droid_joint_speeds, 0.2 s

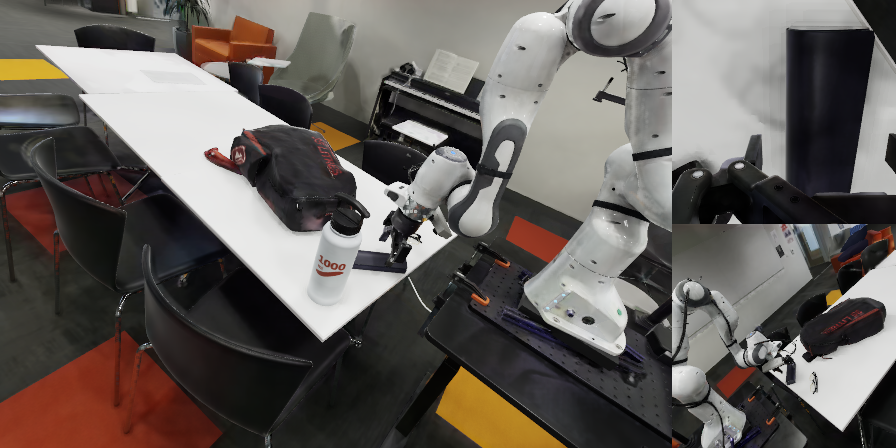R joints 25 34 -13 -151 -14 194 -18, 407 98 51, 16 -2 -99, -71 70 -12, 83. Camera 176 840 624, 40 -72 -57, -76 -61 23

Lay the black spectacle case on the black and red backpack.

[0.01, 0.09, 0.02, 0.06, 0.03, 0.03, 0.01, 0.00]
